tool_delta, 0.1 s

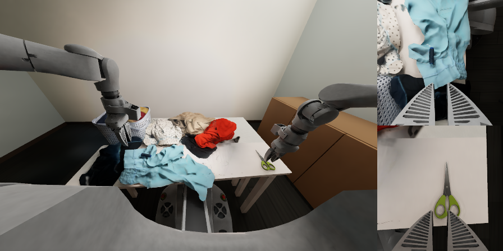R 468 510 399, -1 99 13, 100 1 1, 31. L -321 373 406, -9 100 0, -1 0 -100, 25. Base. Camera 583, 0 56 83, 100 1 0

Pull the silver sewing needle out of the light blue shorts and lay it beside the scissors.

R500477485500502498502 L500500500500500500501 B500500500
